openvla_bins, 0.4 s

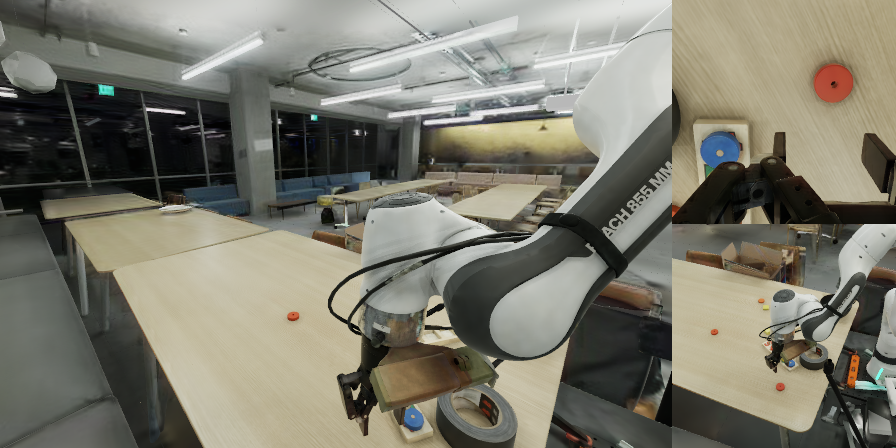R 69 300 413, -2 96 27, -96 6 -29, 52. Camera 488, -1 -97 -25

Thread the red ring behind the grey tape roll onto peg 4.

124 158 124 129 128 127 157
